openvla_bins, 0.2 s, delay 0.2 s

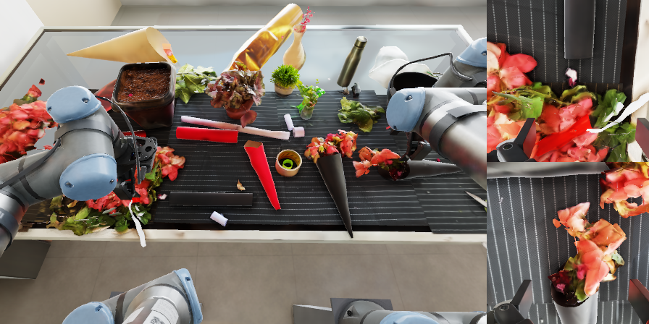R 457 -44 694, 1 51 86, 3 -86 51, 88. L -293 56 667, 1 51 86, -1 86 -51, 88. Camera 744, -1 -50 -86

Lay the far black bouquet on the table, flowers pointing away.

149 137 140 129 125 123 255 128 128 128 128 128 128 255
